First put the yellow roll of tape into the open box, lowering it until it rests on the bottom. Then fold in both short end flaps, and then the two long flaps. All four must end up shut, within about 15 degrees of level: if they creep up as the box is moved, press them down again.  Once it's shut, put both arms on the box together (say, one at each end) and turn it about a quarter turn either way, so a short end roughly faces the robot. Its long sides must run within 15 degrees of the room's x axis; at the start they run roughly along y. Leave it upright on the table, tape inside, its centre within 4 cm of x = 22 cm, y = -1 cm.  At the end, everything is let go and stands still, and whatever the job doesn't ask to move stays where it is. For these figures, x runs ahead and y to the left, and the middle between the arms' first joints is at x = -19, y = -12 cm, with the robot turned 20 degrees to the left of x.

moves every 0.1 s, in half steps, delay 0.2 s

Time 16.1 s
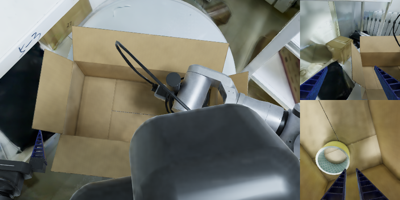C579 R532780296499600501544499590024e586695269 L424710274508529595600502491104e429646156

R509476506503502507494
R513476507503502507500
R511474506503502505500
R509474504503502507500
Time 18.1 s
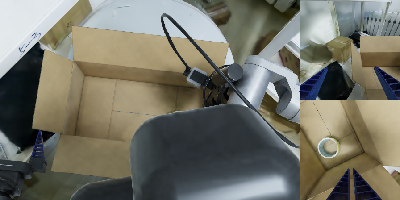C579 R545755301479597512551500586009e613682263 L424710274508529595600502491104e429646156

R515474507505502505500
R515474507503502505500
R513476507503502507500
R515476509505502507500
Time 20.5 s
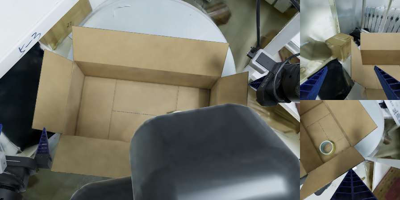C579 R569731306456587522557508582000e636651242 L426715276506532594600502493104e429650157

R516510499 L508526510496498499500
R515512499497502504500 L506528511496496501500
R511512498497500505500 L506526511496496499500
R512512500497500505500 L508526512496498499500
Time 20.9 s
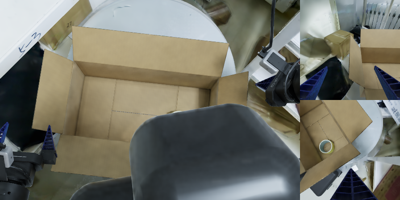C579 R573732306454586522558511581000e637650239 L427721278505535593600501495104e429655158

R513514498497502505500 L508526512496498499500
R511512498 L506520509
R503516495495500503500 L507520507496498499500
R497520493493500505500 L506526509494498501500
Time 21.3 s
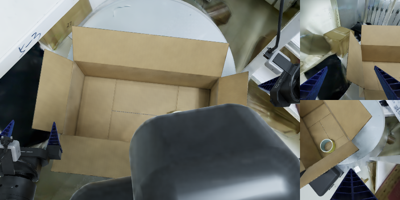C579 R575734305451585520557514581000e636652238 L428726280503538593600501496104e430661160

R497520495493500505500 L508526512496498501500
R497520495493498505500 L508526512496498499500
R497522495495498503500 L508526512496498499500
R497522495495500503500 L508526512496498499500
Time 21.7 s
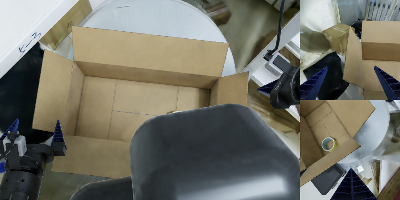C579 R575738304448584516556520580000e636654238 L430731282502541591600501498104e431665161

R497516495495500503500 L507520507
R491512496495498503500 L511518508496498499500
R483512495493498505500 L516520509494496501500
R478514496493498505500 L520518510
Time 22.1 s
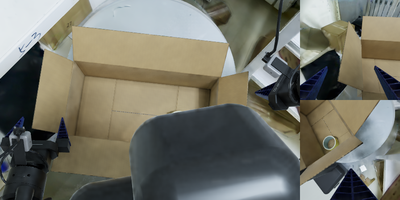C579 R575742302446584512555524580000e635657240 L431735284500543590600500500104e433670163

R478514496493496503500 L520518510498498500500
R482510496495496503500 L515518507
R482498500 L520504504
R477488502502498500500 L525496499498500500500
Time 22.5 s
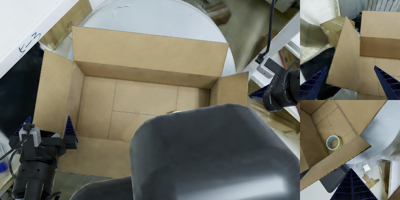C579 R571745301444583507553529580000e633660242 L435739286498546589600500502104e436674164

R473484503504496499500 L531492498
R473482503504494499500 L531492498
R473482503504494501500 L529494498
R481488502 L521496498
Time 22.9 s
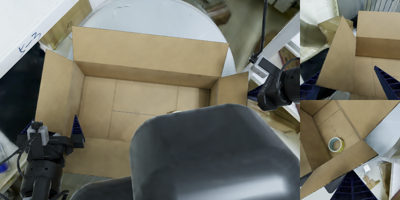C579 R567743301444583507552528581000e633661244 L440739286498546589600500502104e440676164

R481490502502496498500 L521496498496500497500
R477488504505494497500 L527496497
R471486504509492498500 L531492500496502497500
R471488502509492498500 L529494498
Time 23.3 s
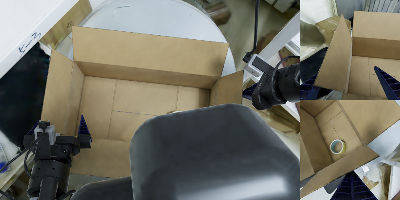C579 R563741301445583507550526583000e633661245 L444738286499548588600500502104e443677163

R471488502506492499500 L531492500
R473488503506492499500 L529496498496502499500
R471494504506494499500 L529500500495502497500
R469498504506492499500 L530500502495504497500
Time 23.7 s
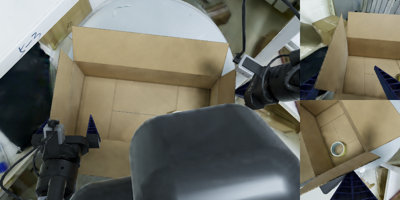C579 R558739302446584508546521586000e632662248 L450736285500549587600499501104e446677163

R467500502506492499500 L530500504495504497500
R469500502508492500500 L530498504495504497500
R467500502509492498500 L532498504495502495500
R469502502507494497500 L529498506495502495500
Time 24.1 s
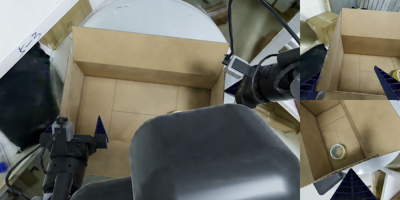C579 R552739303447584510542516589000e630664250 L456737285503554584600497499104e446679164

R469506502506492499500 L529504506495504497500
R473510503506492499500 L529506506495504497500
R473512503506492499500 L529508506493504495500
R471514502506492499500 L529508506493504495500
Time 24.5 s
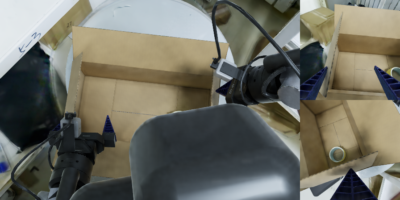C579 R547740303448585511538511592000e628668252 L462738286506557582600494497104e447681166

R471514502507492497500 L529508506495504497500
R475512501507494497500 L527506505495504497500
R477516502504494499500 L522514504493504496500
R480520500504494501500 L519518506493504495500
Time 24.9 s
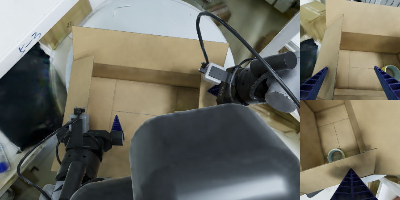C579 R542743304449585513533506594000e625673254 L467740287510561578599491495104e447685169

R483522503504496499500 L519522506493504495500
R481522502504496499500 L519522506495504497500
R481522502 L519522506493504496500
R483522503504496501500 L518520504493504496500
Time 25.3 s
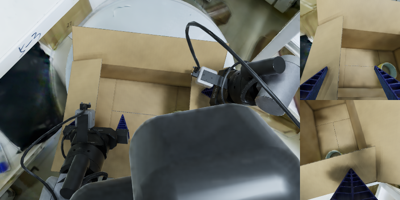C579 R538747304450585514530502595000e622676255 L471743288514565575599487493104e446688173

R487522502 L511520504496504497500
R490524500 L510526502496502497500
R491528502 L507528504496502497500
R491526502 L509526504496502497500
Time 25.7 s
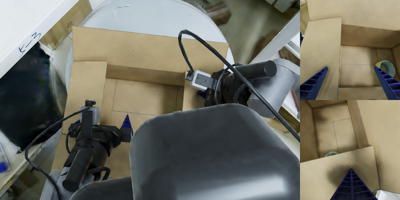C579 R536752304449585514528500596000e619679255 L474748288517567572598485491104e445690176

R491522502 L505522503
R491518502 L505520503496502497500
R493518503 L505518503
R496510501 L502510502
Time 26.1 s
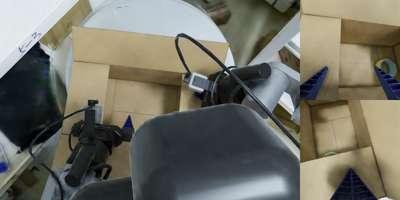C579 R535757304449585514528500596000e617682254 L475753289519569570598483490104e445692178

R496502501 L502504500
R496462501 L502464502
R496426501 L502428502
R496444507 L499446504
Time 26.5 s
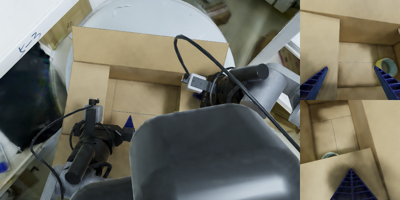C579 R534758304449585514528501596000e617682254 L476754289520570569598482490104e444692180

R497482505 L500484500
L499502496
hold
hold
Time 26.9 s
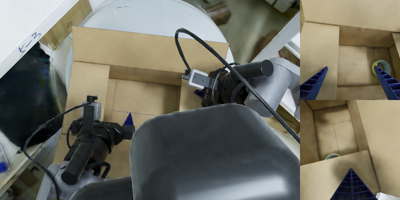C579 R534750304449585514528500596000e618680256 L476746289520569570598482490104e443692179

hold
R496490507500500500534 L496496489
R493480515500500500534 L496492479500500498500
R492476521500500502523 L495492475503498496500
R492476519500500502505 L493492472
R494478521 L493492472502498498500
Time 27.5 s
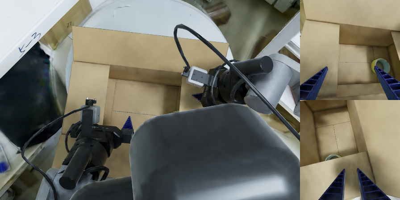C579 R533748306449585514528501596031e618680258 L475745286520569570598481490104e443689176

R492476519500500502500 L495490475505498497500
R492476519 L493492474
R496480520500500502500 L493494474501500496500
R494480519497500504535 L494492476503498496500
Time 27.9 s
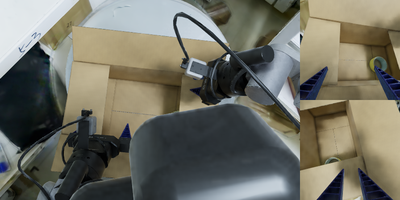C579 R531743309448584513527502596033e617679262 L474743281521567572598480491104e442683170

R496480522498500502535 L493492474
R493480523500500502520 L495490473503498496500
R494480521 L495490475
R494480521498502502500 L493492472500500498500
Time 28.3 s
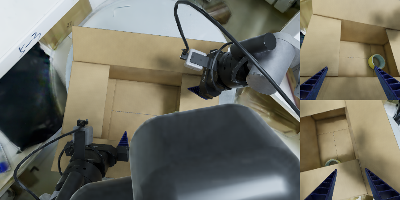C579 R530739313446584511527504596066e616678265 L473742276521565573597478491104e441677164

R492480521 L493490474503498496500
R489480522498500502500 L493492472
R491484516 L496496477
R492486519500500502534 L496494479502500498500
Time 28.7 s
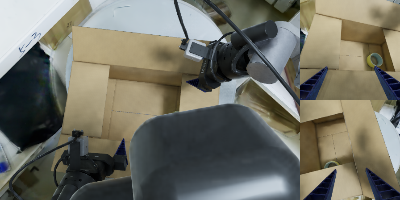C579 R529735317446583510527506596067e615676269 L472740270522563574597476492104e440670160

R491488516497500504534 L494490476503500496500
R492488521495500503520 L494494470501498496500
R491488523 L493492474
R489488522498500502500 L493492472500498498500
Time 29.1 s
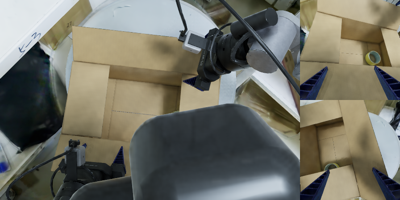C579 R527732320444583508527508596099e613676273 L472738265523562575596474492104e439663157

R490488520496500501500 L493490472501498496500
R492490521 L495492473
R493494513 L497496483
R492500509496500501500 L495498483500498498500
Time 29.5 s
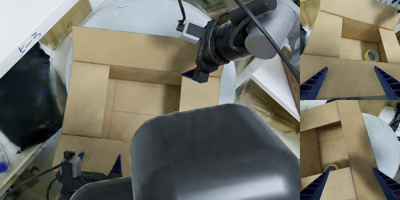C579 R526730325444583506527511596101e610675277 L471736260524561576596472493104e438655154

R491502513493498503500 L494494478503498496500
R491502516493500503500 L494496470
R491504516494500501500 L494496470501498496500
R489504516494498501500 L494496470
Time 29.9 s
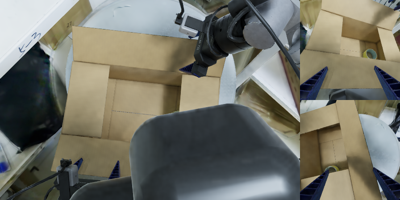C579 R525729327443582504526514595101e607675280 L470735255524560577595470493104e438650153

R491504516492500500500 L494498470498498498500
R491510513490500500500 L493500472499498496500
R488516508490498500500 L493504472499498494500
R489520506488498500500 L492506470
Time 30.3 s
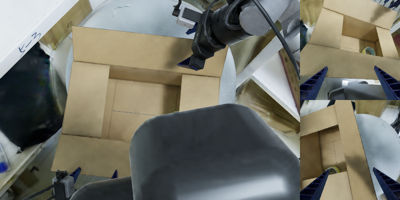C579 R523730330443582499526519595101e603674283 L469734250525559577594468495104e437643152

R489520506488498500500 L492506470499498496500
R493516505492498500500 L495506475
R493518496490498500500 L494514478499498496500
R490520490488498500500 L496520481499498494500
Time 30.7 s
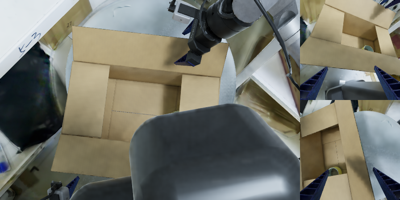C579 R521734332443582492524527593101e597675287 L468734244526558577593464496104e435639152

R488520487488498500500 L496524481500498492500
R490520488488498500500 L495522483500498492500
R494514491492498498500 L498514489
R495502485 L499516496499500496500
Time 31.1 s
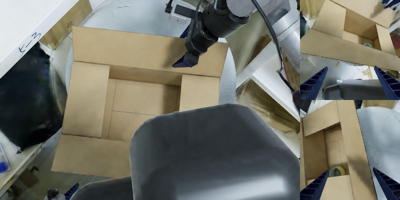C579 R520738330443581484523534591101e593675289 L467738240527557577591460498104e433640153

R492492478498500500500 L498524498499498494500
R495490473496500499500 L497528495499498494500
R497490473 L497528495499498494500
R497490473498500502500 L496526497499498496500
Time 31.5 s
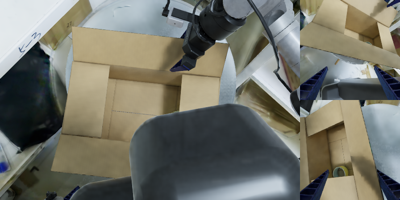C579 R518738327444581481523537590101e593676288 L466742238529557577590456499104e431643155

R495490473 L498524502499498496500
R495488475 L501524506499498494500
R497488475 L500524508
R497488475 L498524508499498494500
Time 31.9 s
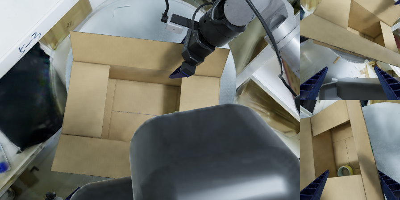C579 R517735321443580480523538589101e595677287 L466748238529557577588453501104e429648156

R497488475500502498500 L498524508499498494500
R497486475 L499524506501500496500
R498490481 L499518504
R496498479 L500518508499498496500
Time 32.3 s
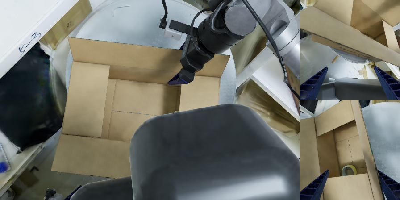C579 R516732316444580481524538589101e598677285 L466753239531556577586449502104e428653158

R495502475 L501520515499498494500
R494504470500502500500 L501522516499498494500
R496504471 L499522516499498494500
R496504469 L501522516499498496500
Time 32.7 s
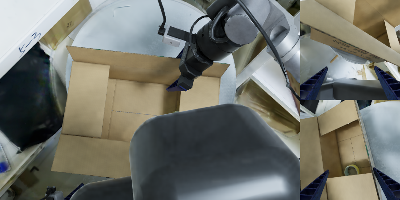C579 R516732311444580481524538589101e599678283 L465757241532556577584447504104e427657160

R494504470500502500500 L501522516499498496500
R496504481 L500514510
R497510483 L500502510
R495518483 L502496513499498496500
